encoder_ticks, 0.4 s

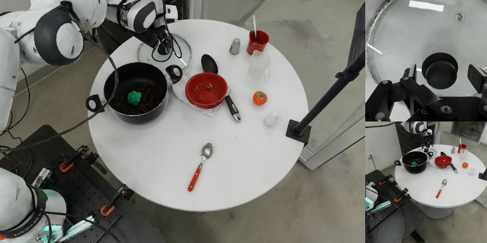R joints 28 68 -16 -68 18 139 8, 737 222 65, 10 0 -99, -4 100 -1, 73. Camera 189 -379 956, 34 30 -89, 65 -76 0
2369,2820,1865,1278,2256,3630,2134,73

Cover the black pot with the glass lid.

2357,2866,1870,1336,2258,3642,2137,72
